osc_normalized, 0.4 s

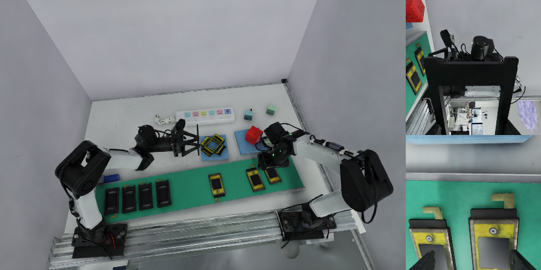R 226 -284 71, 9 15 -98, 13 -98 -14, 71. L 277 12 216, -1 -100 1, 0 1 100, 56. Camera -180 -6 967, 55 -1 -84, -6 -100 -3

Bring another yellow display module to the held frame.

[-0.009, -0.056, -0.033, -0.076, -0.011, -0.009, -0.50, 0.000, 0.000, 0.000, 0.000, 0.000, 0.000, 0.13]
